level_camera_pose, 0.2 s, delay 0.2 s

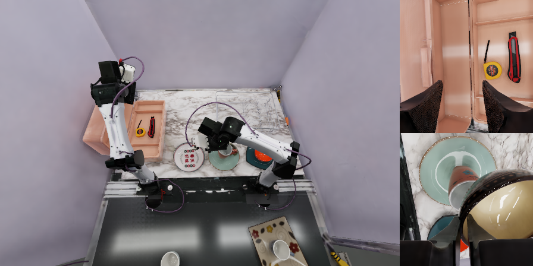R 89 724 327, -20 97 14, -14 -17 97, 7. L -359 556 509, -26 66 71, 93 37 -1, 49. Camera 950, 0 87 49, 100 0 0
R522681332480597514486483597007 L410639377474566571593537499049

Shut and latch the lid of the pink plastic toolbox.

R506680330475597508460482590000 L401634379478559578595532502050
